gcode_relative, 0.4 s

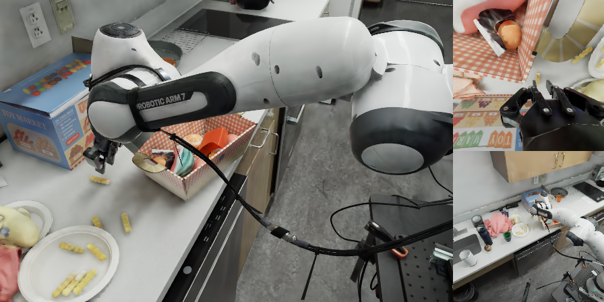R 849 -88 261, 31 0 -95, 15 99 5, 31. Camera 446 450 819, 16 -75 -65, -98 -21 0

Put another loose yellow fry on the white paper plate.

G91 G1 X0.0 Y0.0 Z0.0 A0.0 B0.0 C0.0 S31.8
